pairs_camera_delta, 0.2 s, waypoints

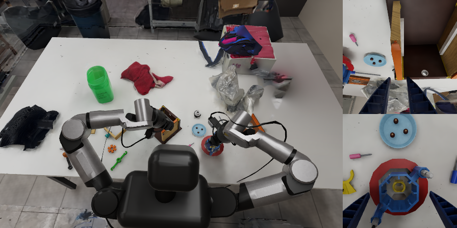R 236 154 1043, -12 34 93, 88 -39 25, 101. L -6 47 1049, 39 16 91, -70 -59 40, 26. Camera 1051, 0 -55 -83

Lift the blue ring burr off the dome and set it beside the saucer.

R: position x=-1 y=+2 z=+4 rotation rx=-0.1 ry=+0.0 rz=+0.0 grip=+1 | L: position x=+0 y=+0 z=+0 rotation rx=+0.1 ry=+0.0 rz=+0.0 grip=+1
